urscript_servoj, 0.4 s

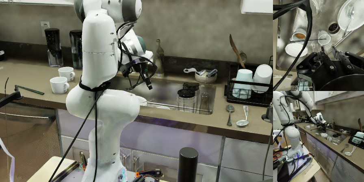R joints 4 0 0 -135 -36 145 93, 554 -13 44, 25 -32 -91, 86 51 6, 31. Camera -741 -364 604, 87 28 -40, 31 -95 0
servoj([0.0643, 0.0019, -0.0029, -2.3629, -0.6322, 2.5338, 1.6241])
rq_move(164)

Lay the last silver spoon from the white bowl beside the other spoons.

servoj([0.1415, 0.2301, 0.0326, -2.1390, -0.6675, 2.4364, 1.8658])
